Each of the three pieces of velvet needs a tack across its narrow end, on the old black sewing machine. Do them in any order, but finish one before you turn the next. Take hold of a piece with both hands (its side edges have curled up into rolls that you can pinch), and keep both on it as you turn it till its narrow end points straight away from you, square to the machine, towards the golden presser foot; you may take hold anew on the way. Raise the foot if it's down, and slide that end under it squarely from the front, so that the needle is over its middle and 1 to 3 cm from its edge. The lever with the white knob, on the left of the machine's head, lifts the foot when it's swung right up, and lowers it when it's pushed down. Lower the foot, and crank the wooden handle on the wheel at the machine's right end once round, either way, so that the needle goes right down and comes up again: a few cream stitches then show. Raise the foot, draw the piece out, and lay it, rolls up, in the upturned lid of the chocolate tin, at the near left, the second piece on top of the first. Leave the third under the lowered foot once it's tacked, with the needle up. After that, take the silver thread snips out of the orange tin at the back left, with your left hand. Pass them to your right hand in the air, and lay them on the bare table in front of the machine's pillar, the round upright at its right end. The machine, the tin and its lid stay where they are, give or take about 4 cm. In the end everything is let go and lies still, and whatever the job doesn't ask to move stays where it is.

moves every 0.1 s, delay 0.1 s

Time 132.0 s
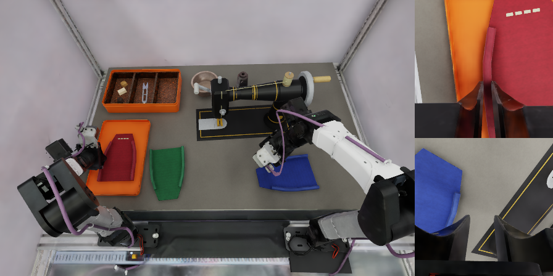C560 R549685344452587503440464572033 L394706352510568573599499488011

L504496504504504500490
L504496503504504500490
L504496503504504500490
L504497503503503500490
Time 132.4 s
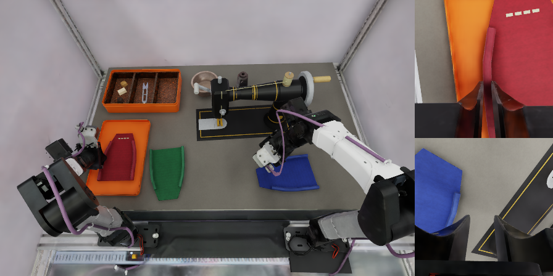C560 R549685344452587503440464572033 L395706353511567573599499487011

L503497502502502500490
L501498501
hold
hold
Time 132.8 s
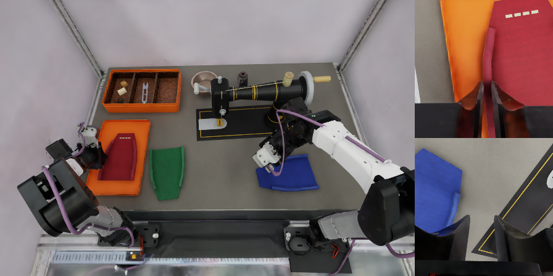C560 R549685344452587503440464572033 L395706353513566574599499484011

hold
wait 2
R489502498500498500500 L500499499500500500514
R479503497501496500500
R463506492501492501500 L502496497499500499517
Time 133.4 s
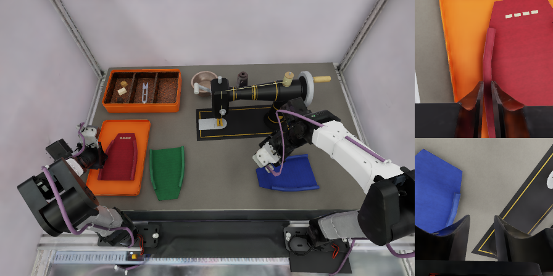C560 R548685343452587502440465572033 L396706353513565575599498484016

R454508491502490501500 L503492495498500498506
R449509491502489501500 L504480493496499497500
R447509492503488501500 L504469492495498496500
R447508493503488501500 L515464490493493497500
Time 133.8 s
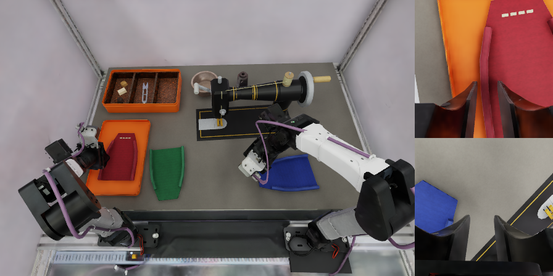C560 R534688337452587493430467564033 L397703352514566574599497484027

R446507494504488502500 L525464487491489499500
R446506494504488502500 L544477479486485498500
R446507493503488502500 L555488474483482497500
R446507492503488501500 L559499468480479496500
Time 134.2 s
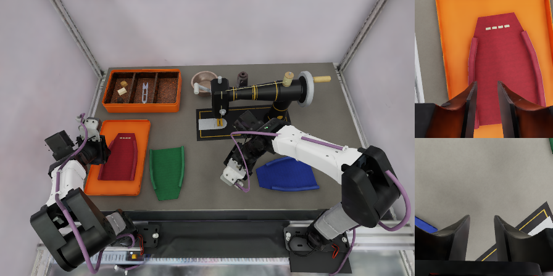C560 R518691333454588485421467552033 L406690351510566574599500487027

R446507491503488501500 L557507463479476496500
R447508490503488501500 L554507463479474497500
R447508489503487502500 L551505464480473498500
R448508489502487502500 L550505466479472499500
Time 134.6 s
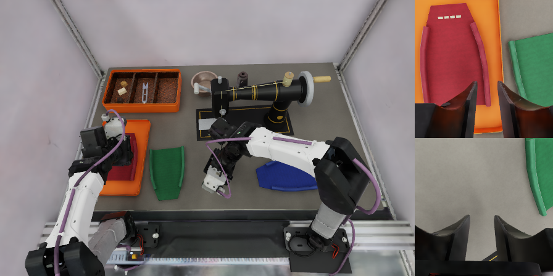C560 R501694329457588478414468540033 L429687344508575565600496493027

R448508488502486501500 L550499472481472500500
R447508487502486501500 L535509484481474501500
R449509485502485501500 L519525492481475501500
R456508486501486501500 L488534497483478504500
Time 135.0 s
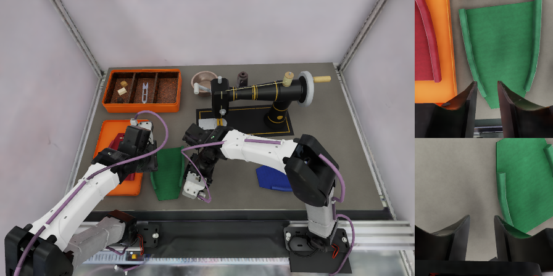C560 R483697326459587474410466529033 L449691335505587548600492503027

R463507489501488501500 L471532501488484506500
R479504494501492501500 L472517503495489505500
R491502496501495500500 L481510503498494504500
R500500496500496500500 L492504501499499504500
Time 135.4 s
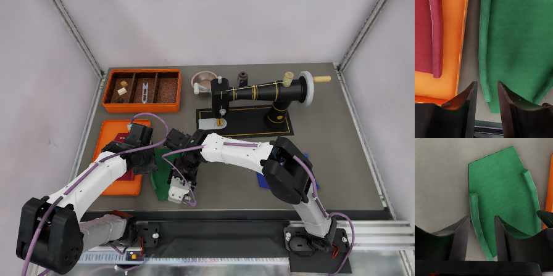C560 R471700324461587471408465520033 L443699335496593537598496521027

R500499497500497500500 L496503501499500504500
R499499498501497501500 L496503500499500504500
R498499498501497501500 L495503500499500504500
R499500498 L496503500499500504500
